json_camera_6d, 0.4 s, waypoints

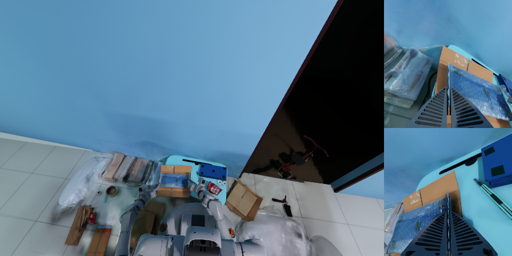R -22 470 1399, -41 -10 91, 82 40 41, 4. L -292 494 1376, 34 -22 91, 86 -33 -40, 4. Camera 1408, 2 -66 -75
{"right": {"position": [-0.022, 0.470, 1.399], "rotation": [0.404, -0.911, 0.082, 0.819, 0.400, 0.411], "gripper": 0.004}, "left": {"position": [-0.292, 0.494, 1.376], "rotation": [-0.388, -0.918, -0.078, 0.856, -0.328, -0.401], "gripper": 0.004}}

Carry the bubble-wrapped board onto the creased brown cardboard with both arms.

{"right": {"position": [-0.024, 0.477, 1.406], "rotation": [0.404, -0.910, 0.089, 0.815, 0.402, 0.418], "gripper": 0.000}, "left": {"position": [-0.292, 0.501, 1.383], "rotation": [-0.387, -0.919, -0.079, 0.856, -0.326, -0.401], "gripper": 0.000}}
